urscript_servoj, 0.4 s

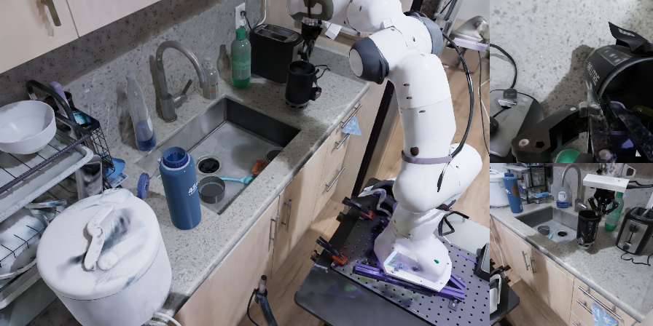R joints -22 33 -22 -76 14 108 -57, 574 -434 341, 2 1 -100, -19 98 1, 6. Camera 49 772 1095, 39 -58 -71, -83 -56 0
servoj([-0.3774, 0.5806, -0.3838, -1.3216, 0.2359, 1.8840, -0.9864])
rq_move(237)

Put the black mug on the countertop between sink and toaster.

servoj([-0.4522, 0.6460, -0.3544, -1.2385, 0.2201, 1.8542, -1.1753])
rq_move(255)
